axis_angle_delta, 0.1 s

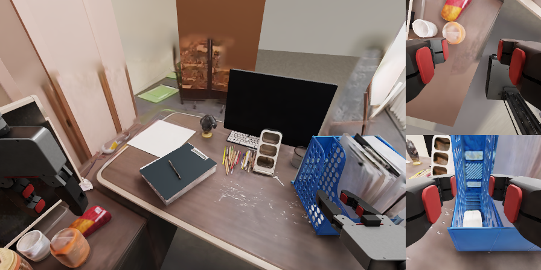R 585 -493 159, 94 -1 -33, -1 -100 0, 79. L 462 436 277, 2 1 -100, -2 -100 -1, 106. Base. Camera 132 -1 799, 80 1 -60, 0 -100 -1

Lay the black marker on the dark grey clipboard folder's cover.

right position: -0.5 -0.2 -0.2; rotation: -0.66 0.72 -0.19 0.5; gripper: 8.0
left position: 0.0 0.0 0.0; rotation: 0.31 -0.73 0.61 0.1
